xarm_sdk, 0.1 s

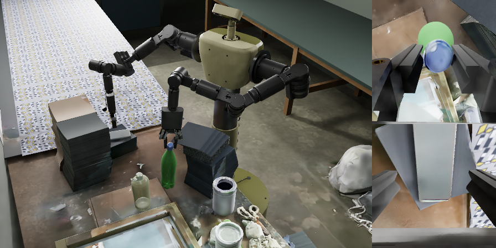R 448 -442 176, 0 0 -100, -53 -85 0, 76. L 473 23 273, 6 -5 -100, -74 67 -8, 32. Camera 1502 1047 1385, -61 -55 -56, -67 74 0
right.set_servo_cartesian([448.1, -441.5, 175.5, 179.9, 0.2, -32.3])
right.set_gripper_position(831)
left.set_servo_cartesian([473.0, 23.3, 272.9, -175.6, 0.2, -132.0])
left.set_gripper_position(354)

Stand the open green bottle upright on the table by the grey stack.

right.set_servo_cartesian([445.9, -441.4, 172.1, 179.8, 0.2, -32.5])
right.set_gripper_position(850)
left.set_servo_cartesian([479.5, 31.0, 303.9, -172.5, 1.4, -139.9])
left.set_gripper_position(0)
